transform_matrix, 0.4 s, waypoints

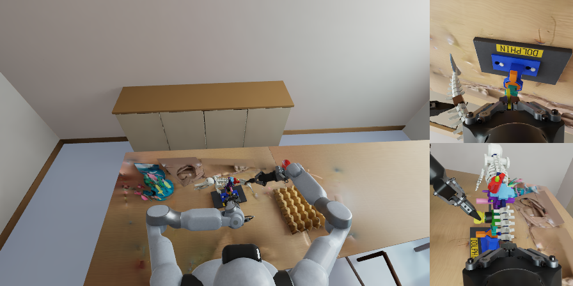R 597 -149 159, 9 88 -46, 98 1 21, 0. L 530 -44 135, 74 -3 -67, -20 94 -26, 5. Camera -54 53 1290, 66 -1 -75, -4 -100 -2
right matrix: -0.189 0.978 0.091 0.597 0.466 0.008 0.885 -0.149 0.864 0.210 -0.457 0.159; gripper: 0.000
left matrix: -0.639 -0.196 0.744 0.530 -0.326 0.945 -0.032 -0.044 -0.697 -0.263 -0.667 0.135; gripper: 0.005

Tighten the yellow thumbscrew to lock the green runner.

right matrix: -0.188 0.978 0.090 0.597 0.467 0.008 0.884 -0.149 0.864 0.208 -0.458 0.159
left matrix: -0.651 -0.210 0.730 0.532 -0.255 0.966 0.050 -0.042 -0.715 -0.154 -0.682 0.136; gripper: 0.000
